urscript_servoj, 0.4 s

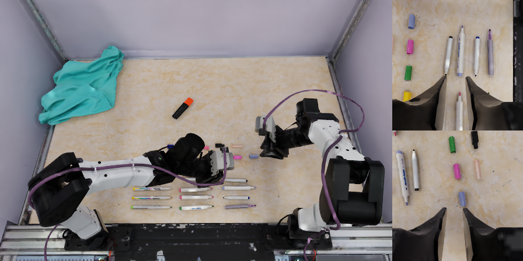R joints -4 82 51 -51 -49 -84, 257 -218 97, 13 75 -65, 99 -15 2, 24. L joints -59 91 48 6 22 17, 166 -77 100, 6 -83 -55, -100 -6 -1, 24. Camera -156 -26 969, 49 2 -87, 0 -100 -3
servoj([-0.0719, 1.4391, 0.8854, -0.8945, -0.8579, -1.4590]) # right
rq_move(185) # right
servoj([-1.0236, 1.5809, 0.8337, 0.1048, 0.3809, 0.2971]) # left
rq_move(186) # left

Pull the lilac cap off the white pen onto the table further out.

servoj([-0.2039, 1.0324, 0.7291, -0.9781, -0.7445, -1.1614]) # right
servoj([-0.7006, 1.1353, 0.5591, -0.2139, 0.4424, 0.4068]) # left
rq_move(183) # left
